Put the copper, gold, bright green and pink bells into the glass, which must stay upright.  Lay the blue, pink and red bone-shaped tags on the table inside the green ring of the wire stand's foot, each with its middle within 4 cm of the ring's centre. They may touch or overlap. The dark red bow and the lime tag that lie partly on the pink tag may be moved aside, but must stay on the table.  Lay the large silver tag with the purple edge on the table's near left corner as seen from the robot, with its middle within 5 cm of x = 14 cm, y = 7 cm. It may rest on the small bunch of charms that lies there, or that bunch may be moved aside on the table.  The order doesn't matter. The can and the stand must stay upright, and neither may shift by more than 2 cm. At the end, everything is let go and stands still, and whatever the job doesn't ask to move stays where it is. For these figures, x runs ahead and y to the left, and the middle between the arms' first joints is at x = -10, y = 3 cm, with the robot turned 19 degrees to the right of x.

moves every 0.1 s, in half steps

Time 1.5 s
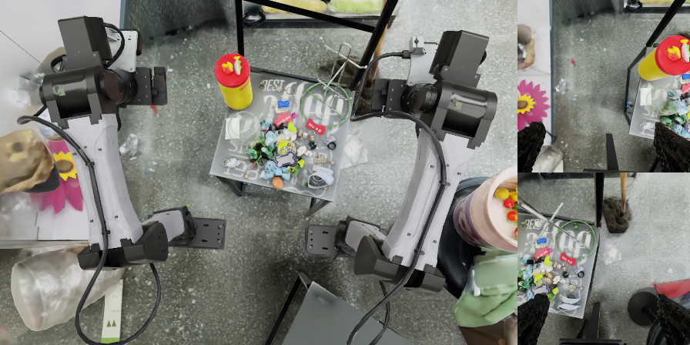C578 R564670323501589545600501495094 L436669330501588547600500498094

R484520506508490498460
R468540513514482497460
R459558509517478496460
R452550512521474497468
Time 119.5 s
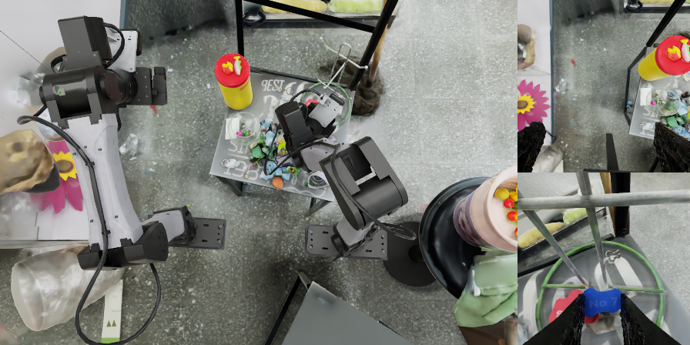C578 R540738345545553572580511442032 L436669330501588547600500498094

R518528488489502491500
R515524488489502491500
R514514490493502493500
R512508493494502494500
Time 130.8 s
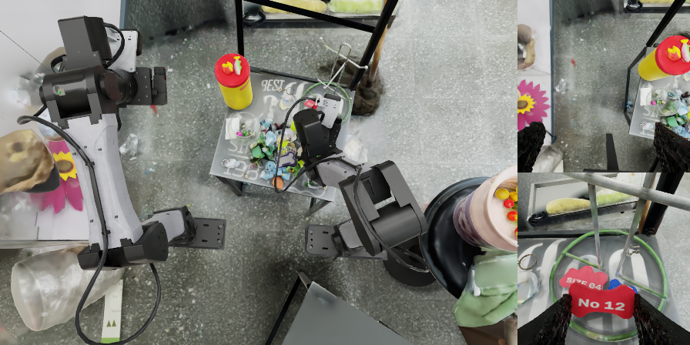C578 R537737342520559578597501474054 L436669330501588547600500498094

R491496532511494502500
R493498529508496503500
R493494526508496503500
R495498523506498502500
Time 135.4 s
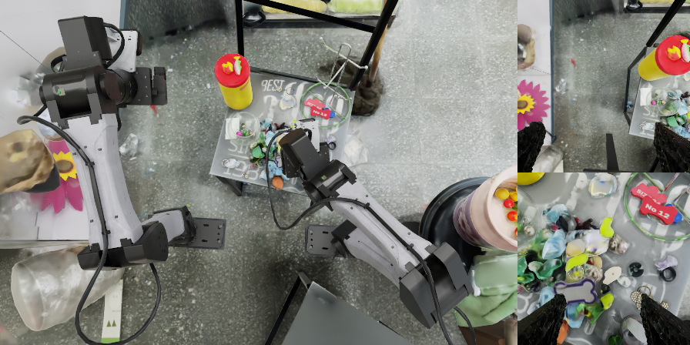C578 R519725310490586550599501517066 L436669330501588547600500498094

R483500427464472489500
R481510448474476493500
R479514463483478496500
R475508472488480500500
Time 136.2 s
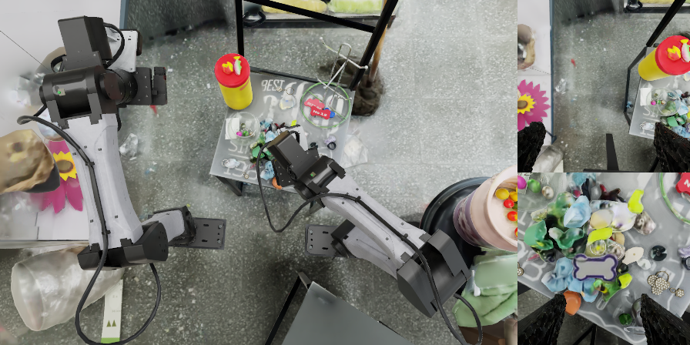C578 R515728304489592538596500528066 L436669330501588547600500498094

R490518501498494503500
R493518500498494503500
R497516498496494502500
R500516493496496502500
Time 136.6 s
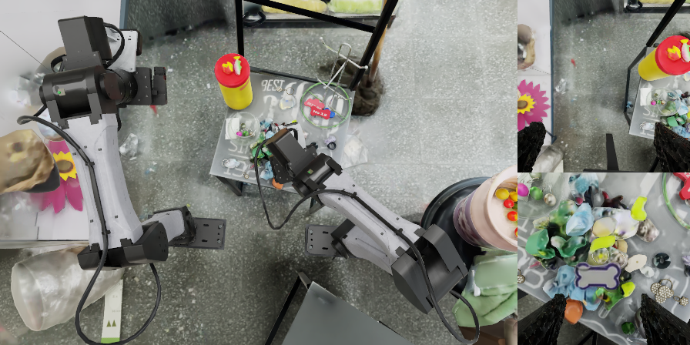C578 R514728306488591539596500528066 L436669330501588547600500498094

R498514492497496501500
R499514490496496500500
R501514487496494500500
R503514485496496500500
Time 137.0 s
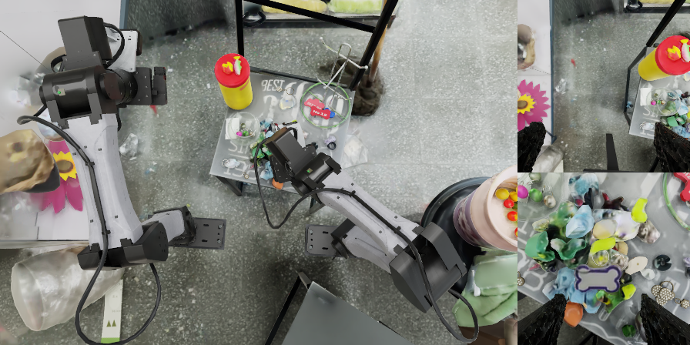C578 R513729307488591539596501528066 L436669330501588547600500498094

R501512487496496500500
R503512485496496500500
R501510487496496500500
R500506488
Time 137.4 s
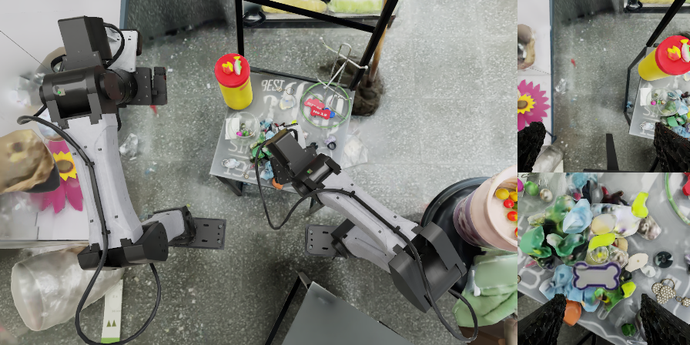C578 R514730306489592538596500528066 L436669330501588547600500498094

R499500494
hold
hold
hold
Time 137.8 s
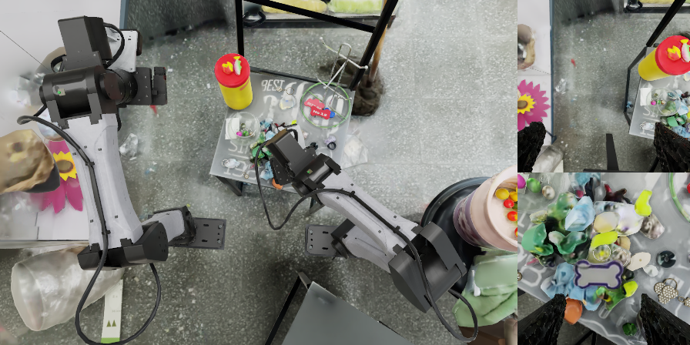C578 R514730305488592537596501529066 L436669330501588547600500498094

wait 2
R499512502502500497500
R494526506503502495500
R492536509504502493500
R489540517506502494500
R493526522508506495500
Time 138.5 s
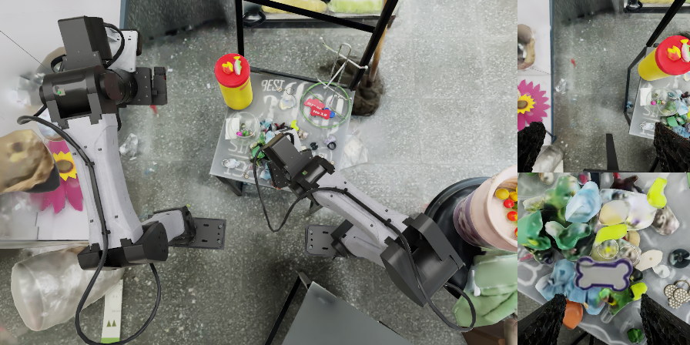C578 R513735304489593535595500532066 L436669330501588547600500498094

R497520527508506498500
R497516527508506498500
R503522525507506497500
R503518521505504496500
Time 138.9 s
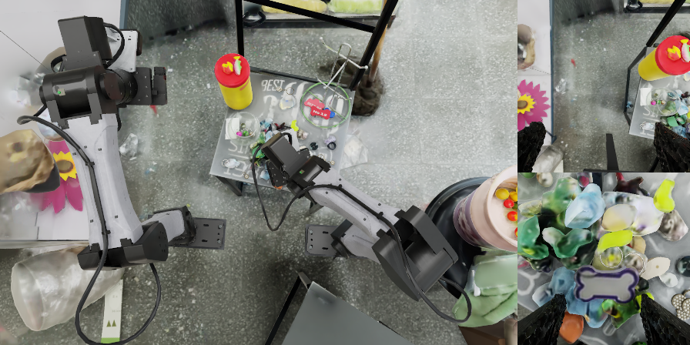C578 R512738306488592536595500532066 L436669330501588547600500498094

R503518521505504496500
R503518521505504496500
R504520519504504498500
R502514516
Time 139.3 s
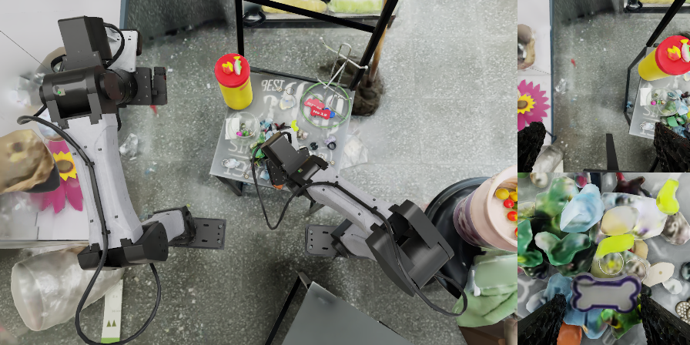C578 R511740307488592537595500531066 L436669330501588547600500498094

R500508512502502501500
R498506511
R499506509
R500506507
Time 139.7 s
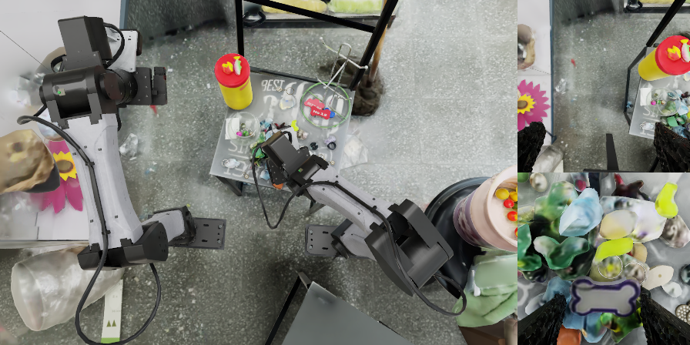C578 R511740308487592538595500531066 L436669330501588547600500498094

R498506506
R498508506
R500506504
R500504504
hold
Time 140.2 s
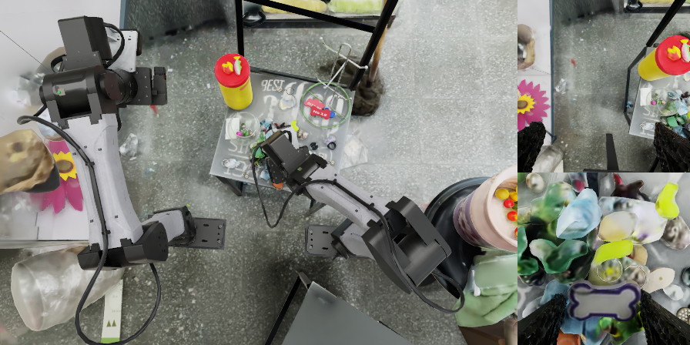C578 R511741308488592538595500531066 L436669330501588547600500498094

hold
hold
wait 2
R500500500500502500495
R500500500500502500495
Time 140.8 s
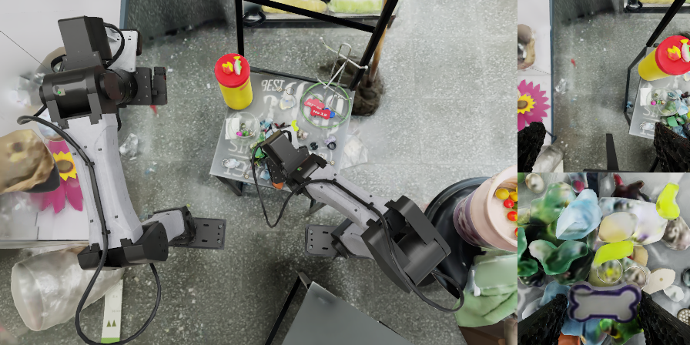C578 R511741308488592538595500531063 L436669330501588547600500498094

R500500500500502500494
R500498500500500500494
R500498500500500500494
R500498500500500500494
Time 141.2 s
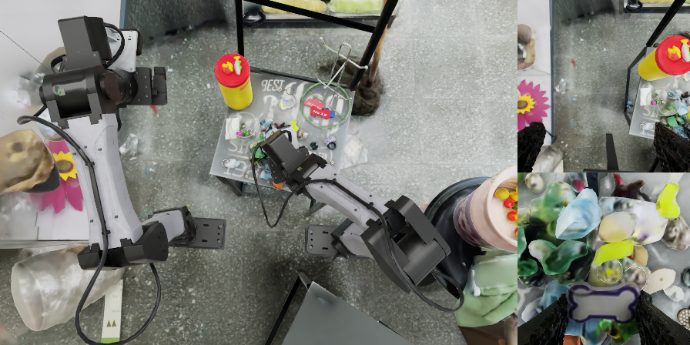C578 R511741308488592537595500531056 L436669330501588547600500498094

R500498500500500500494
R500498500500500500495
R500498500500500500507
hold
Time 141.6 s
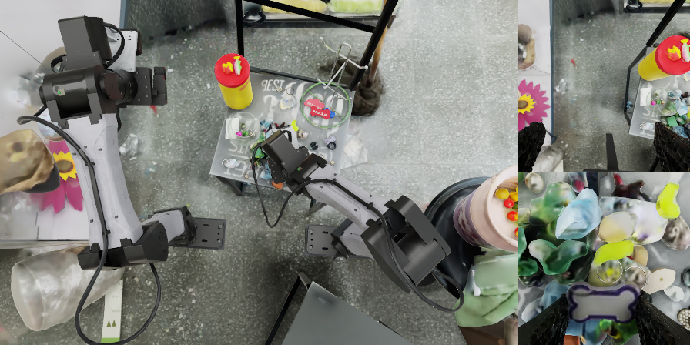C578 R511741308488592537595500531056 L436669330501588547600500498094

hold
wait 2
R504464493499506497504
R506430487499514494500
R491418485495524490500
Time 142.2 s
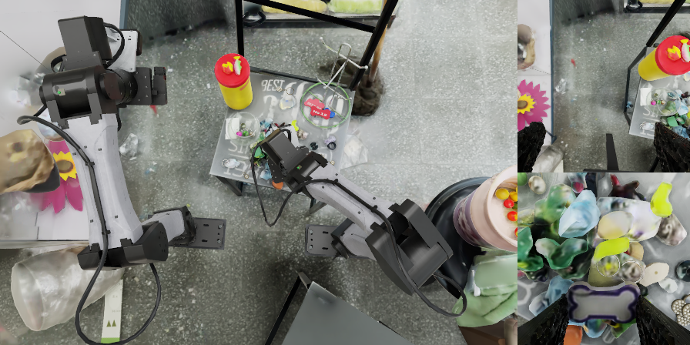C578 R510736308489592536596500528056 L436669330501588547600500498094

R478424483491532487500
R466452476488534482500
R465476470483536479500
R462482471484536480500
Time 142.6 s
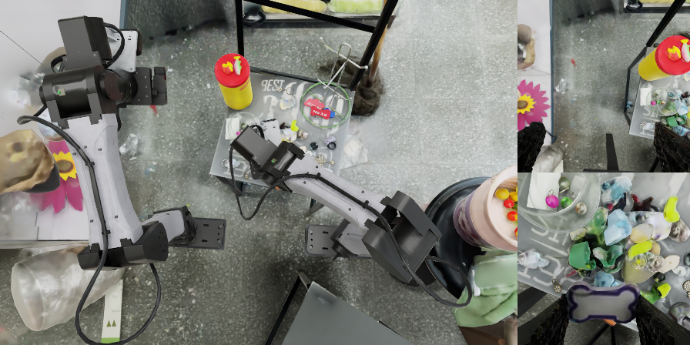C578 R499727306495595532598500518056 L436669330501588547600500498094

R453488477486534484500
R448494478487530487500
R443504478487528487500
R461506479489522488500
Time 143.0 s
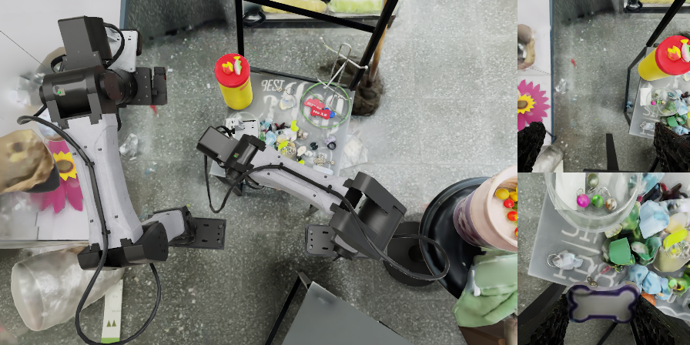C578 R486726304500597526600498506056 L436669330501588547600500498094

R456508479488520490500
R450512477486518489500
R449514479486516489500
R458518495485516490500
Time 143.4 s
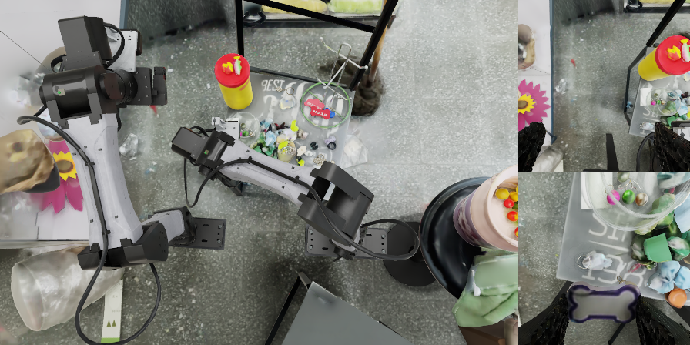C578 R476727303503598522600497500056 L436669330501588547600500498094

R472518513485518490500
R474524533488514492500
R481532540489510495500
R494532532492508495500
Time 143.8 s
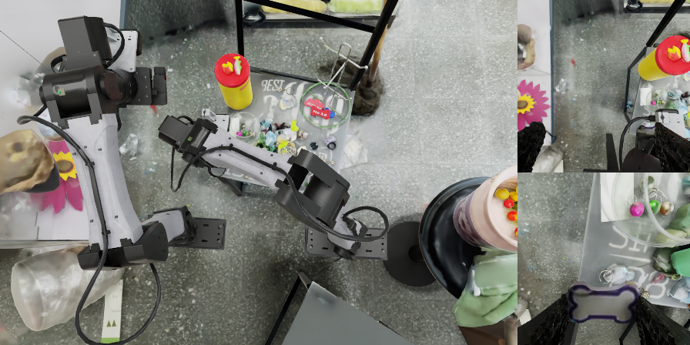C578 R469730309504598518600497493056 L436669330501588547600500498094

R506536516493504493500
R507538504493500493500
R507540500494498494500
R509538501494498494500
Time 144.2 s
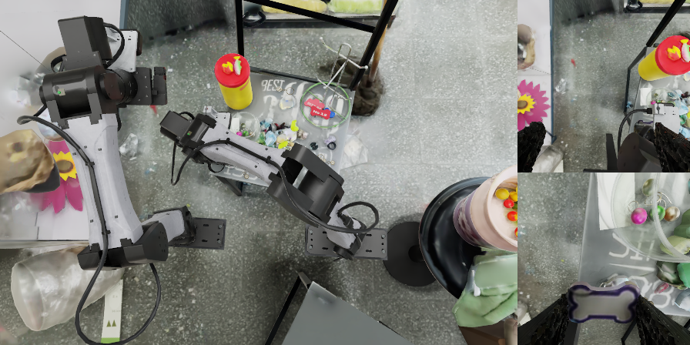C578 R469733311505598517600496492056 L436669330501588547600500498094

R513538499494498494500
R517540496494498491500
R516542494494498491500
R517542492494498491500
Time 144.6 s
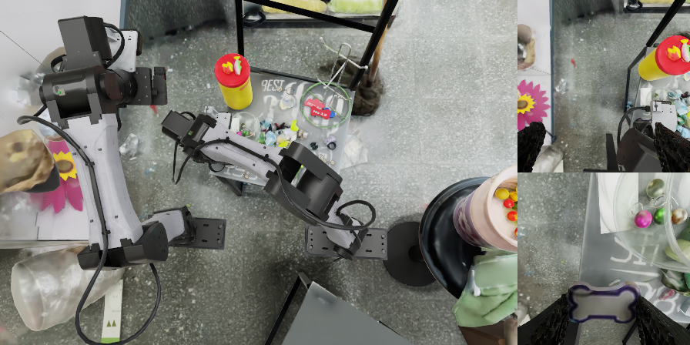C578 R469736312505598517600496491056 L436669330501588547600500498094

R519542493495498490500
R519538493495498490500
R518534495494498491500
R519530493494498491500
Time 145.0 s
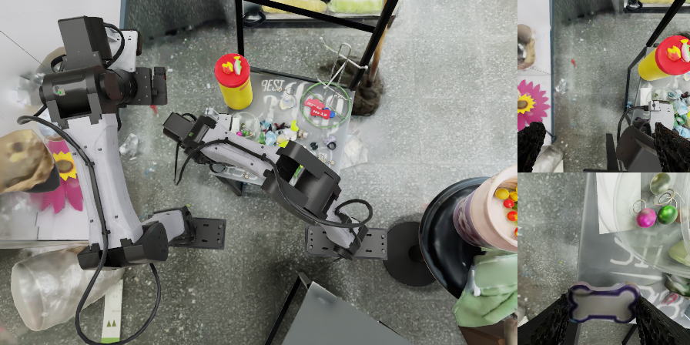C578 R469738312506598516600496491056 L436669330501588547600500498094

R519526493494498491500
R517526492494498491500
R517524492494498491500
R517524492494498491500
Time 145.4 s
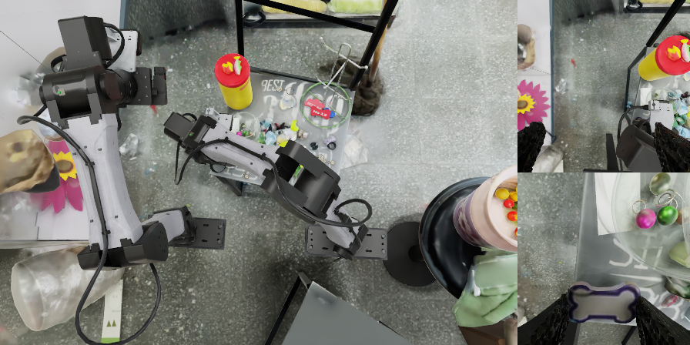C578 R470739312506599516599495491056 L436669330501588547600500498094

R517520492495498492500
R510512495497498493500
R505504496
hold
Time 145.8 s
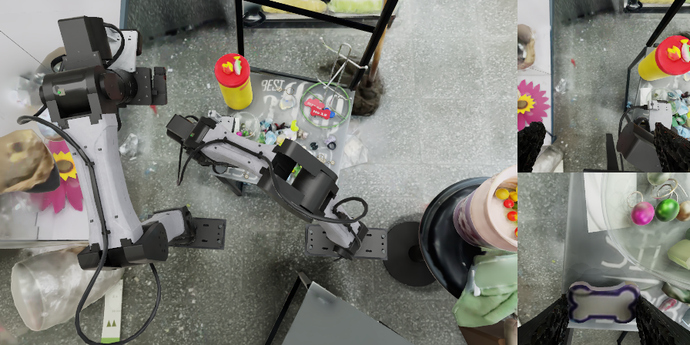C578 R472742311509599514599492492056 L436669330501588547600500498094

hold
hold
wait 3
R500498500500500500514
R500496500500500500512
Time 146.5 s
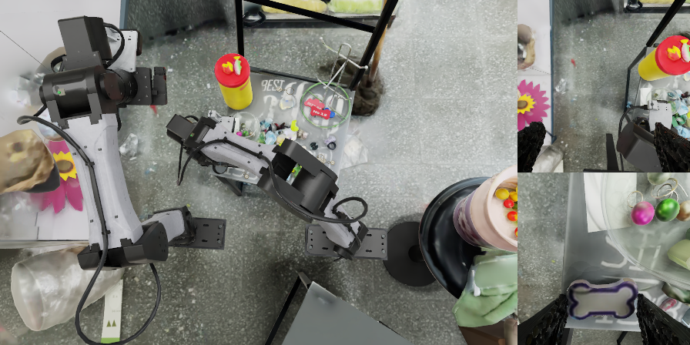C578 R472742311509599514599492492064 L436669330501588547600500498094

R500498500500500500507
hold
hold
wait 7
R498450496503502502500
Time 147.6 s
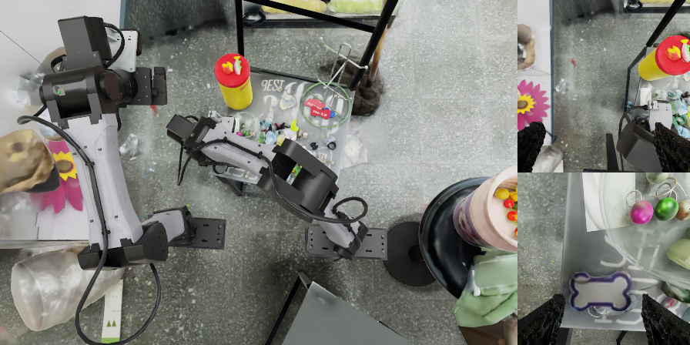C578 R472741311510599514599491492067 L436669330501588547600500498094

R498402492507502504500
R504392486518504509500
R512394482526506515500
R527408462526502515500
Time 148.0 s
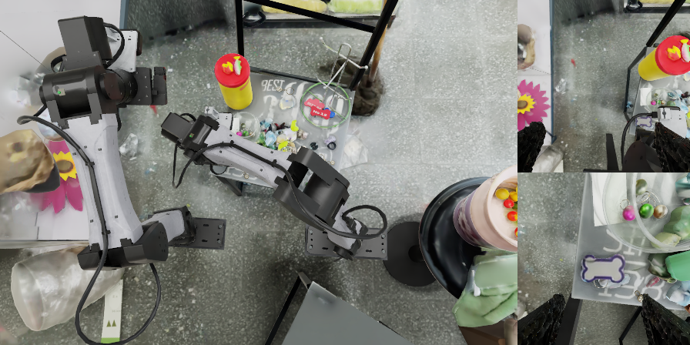C578 R471728309505598519600497493067 L436669330501588547600500498094

R541426451522502510500
R535462468514502504500
R523484486509504501500
R516504501506504499500
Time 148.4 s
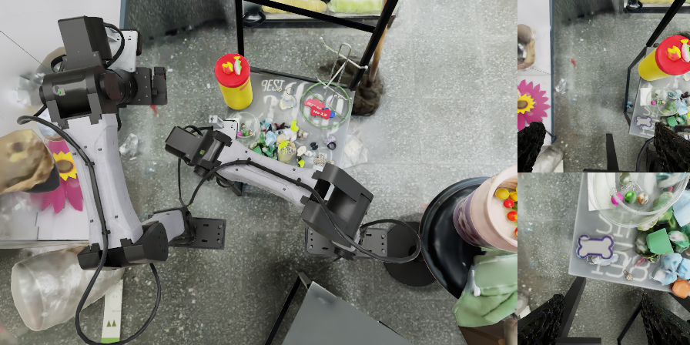C578 R474722303501597523600500495067 L436669330501588547600500498094

R515506503506504499500
R513504506506504499500
R508500505506504502500
R507500507506504502500
R508500505506504502500
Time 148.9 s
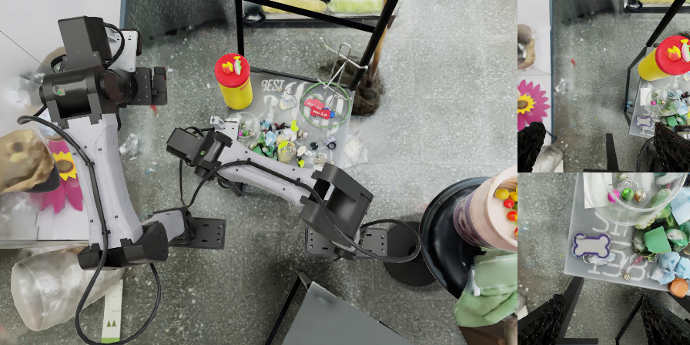C578 R475723302503597522600498495067 L436669330501588547600500498094

R507498507506504502500
R503496507508504503500
R497490508507504504500
R496490507506504506500
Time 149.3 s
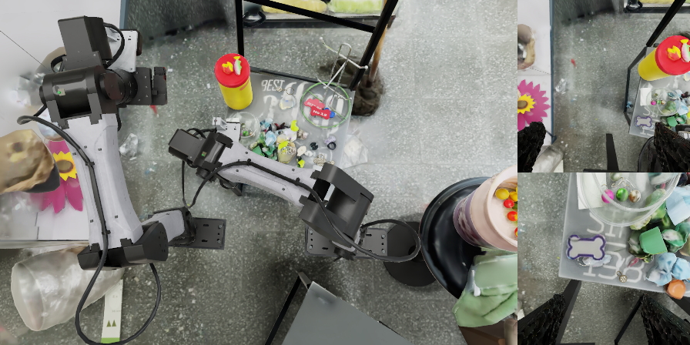C578 R477724303504597524600497494067 L436669330501588547600500498094

R497490505504502505500
R498494503
hold
hold
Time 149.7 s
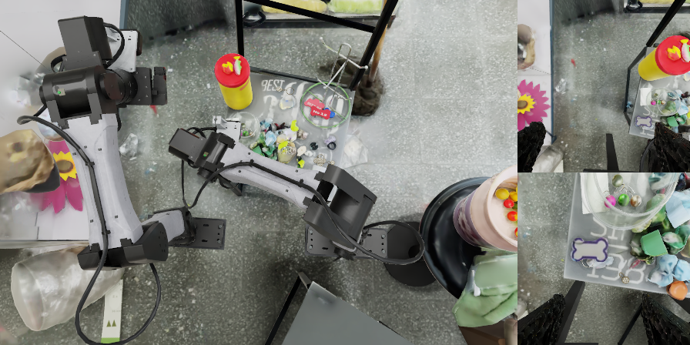C578 R476723303502597525600500493067 L436669330501588547600500498094

hold
hold
hold
hold
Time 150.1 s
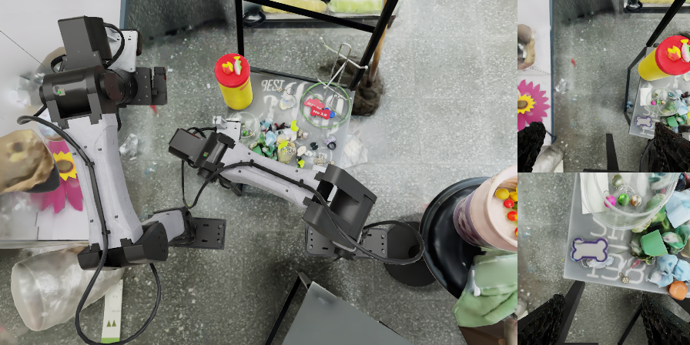C578 R476723303502597525600500493067 L436669330501588547600500498094

hold
hold
hold
hold
